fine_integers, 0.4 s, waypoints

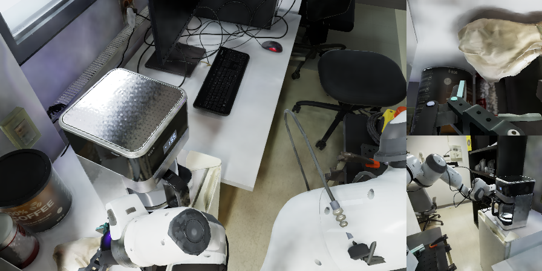R 773 375 100, 71 7 -70, -9 100 0, 88. Camera 463 524 787, 18 -61 -77, -96 -29 0
77254,37510,10035,-1093,23510,454,8757

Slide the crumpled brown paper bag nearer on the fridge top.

82252,38292,7382,-1191,23384,451,8758
